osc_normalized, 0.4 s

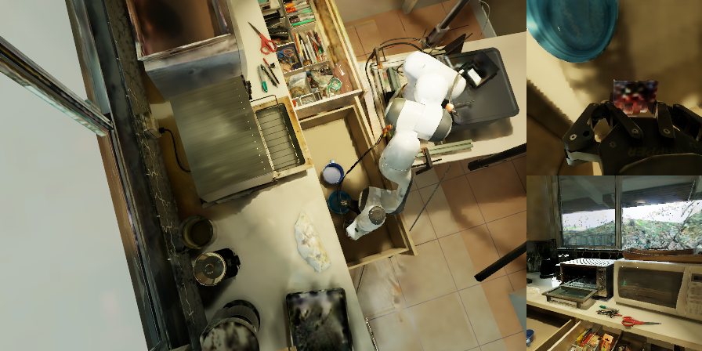R 352 550 75, 4 14 -99, -94 34 1, 63. Camera 796 507 1773, -3 -18 -98, -98 19 0

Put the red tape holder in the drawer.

[0.000, 0.000, -0.067, 0.000, 0.000, 0.000, 0.50]
